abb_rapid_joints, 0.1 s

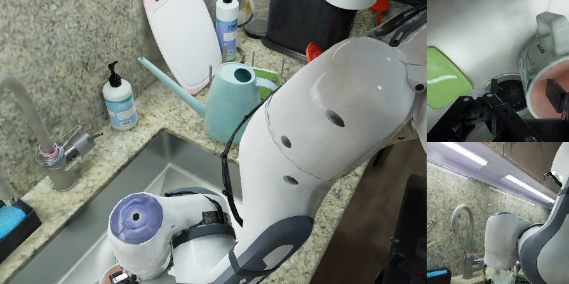R joints 15 44 1 -108 -25 157 73, 622 168 92, 16 -12 -98, 58 81 -1, 58. Camera 359 401 871, 30 -59 -74, -89 -45 0
MoveAbsJ [15.4,44.4,0.5,-108.1,-25.2,156.8,73.3], vmax, fine, tool0;
g_MoveTo 58.4;

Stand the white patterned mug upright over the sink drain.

MoveAbsJ [16.0,46.3,-0.1,-106.3,-25.6,157.3,73.7], vmax, fine, tool0;
g_MoveTo 54.3;
